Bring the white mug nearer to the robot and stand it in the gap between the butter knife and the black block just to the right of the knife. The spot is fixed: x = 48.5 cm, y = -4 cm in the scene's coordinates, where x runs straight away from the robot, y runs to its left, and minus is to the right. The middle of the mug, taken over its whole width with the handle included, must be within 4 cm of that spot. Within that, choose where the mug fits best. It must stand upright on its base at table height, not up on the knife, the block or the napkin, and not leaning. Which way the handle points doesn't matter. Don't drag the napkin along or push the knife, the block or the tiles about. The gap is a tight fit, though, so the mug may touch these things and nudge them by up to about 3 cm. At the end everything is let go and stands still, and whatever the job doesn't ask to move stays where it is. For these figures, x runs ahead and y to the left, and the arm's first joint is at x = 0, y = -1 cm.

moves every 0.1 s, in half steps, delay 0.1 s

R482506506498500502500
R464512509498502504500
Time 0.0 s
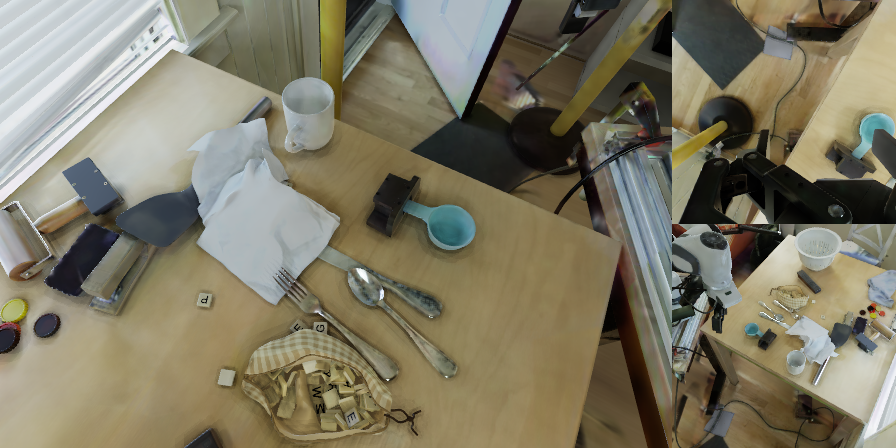C563 R560565351514599509497509400089e649455294

R437520518496502506500
R417528524496502506500
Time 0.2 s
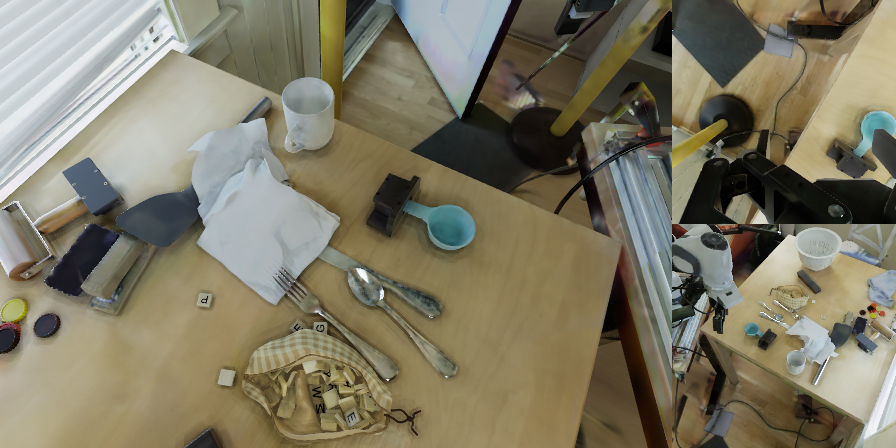C563 R557566352512599509497509400089e647454295

R409530526494502504500
R403534529494502502500
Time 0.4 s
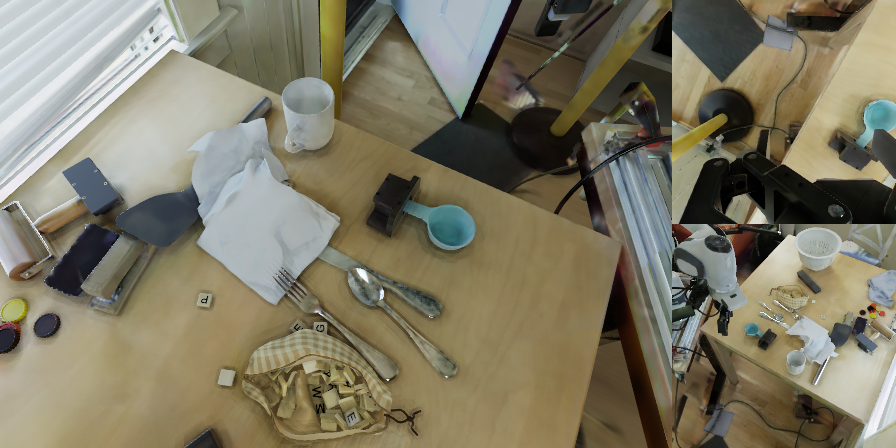C563 R553567353511599508496509400089e643454296

R399534531494500502500
R397534535496500504500
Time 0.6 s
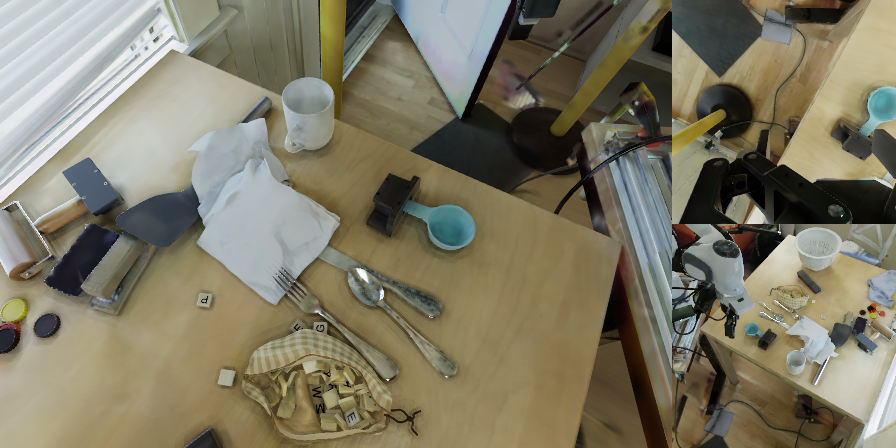C563 R547569354510599507495508400089e636453298

R397536535
R397536535496500504500
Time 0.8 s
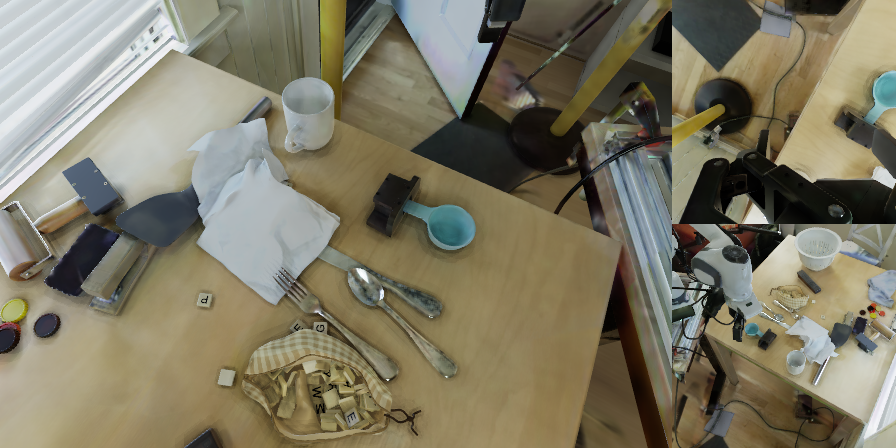C563 R540572356509599507495507400089e629453300

R399536535494500504500
R399538535494500504500
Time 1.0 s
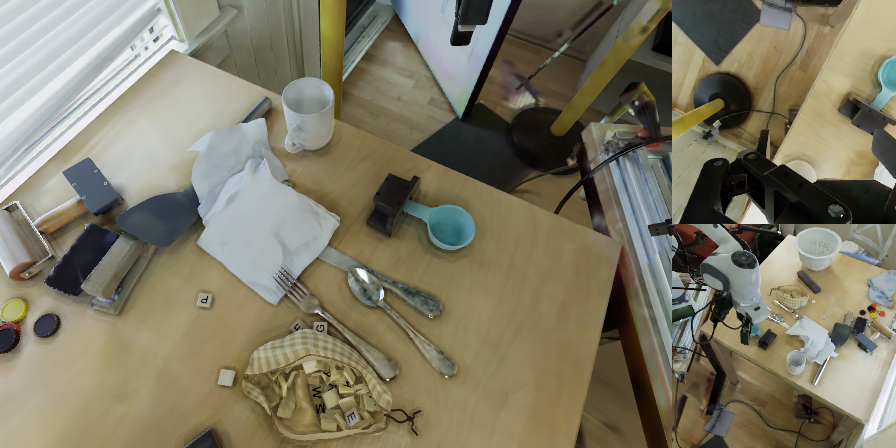C563 R534574358508600506494506400089e622454302

R399540537496500504500
R399542535
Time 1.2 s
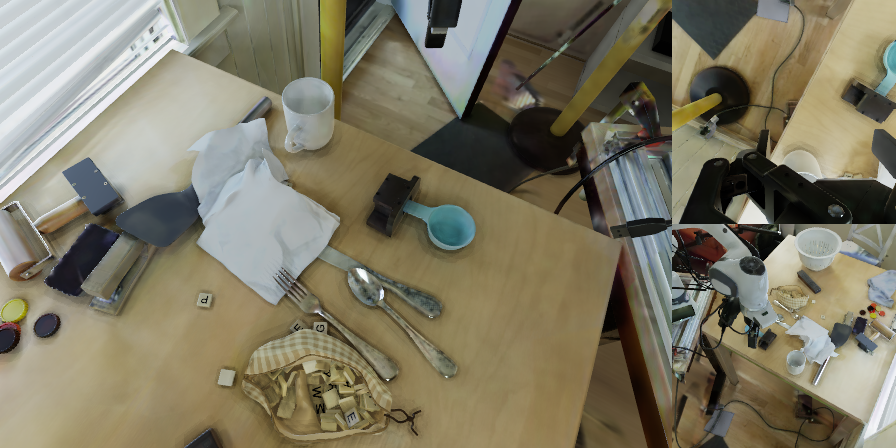C563 R527577360507600505494505400089e615456304

R399544535496498504500
R397546533496498504500
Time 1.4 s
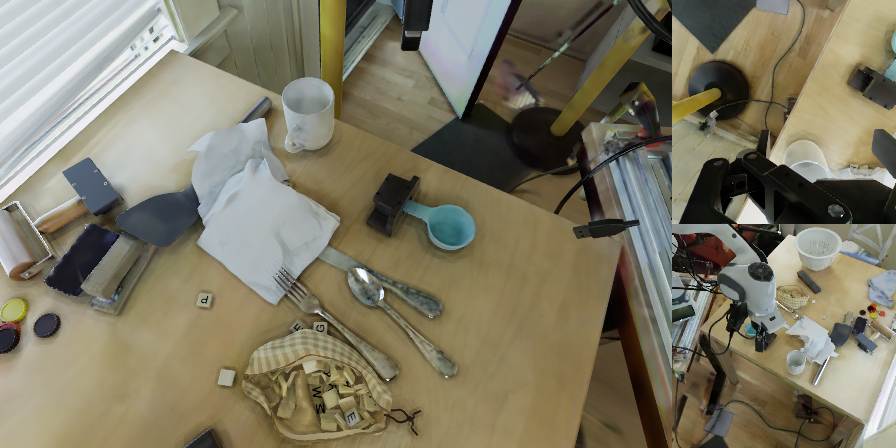C563 R521579362506600504493505400089e608458306

R399548533496500504500
R399550531496500504500
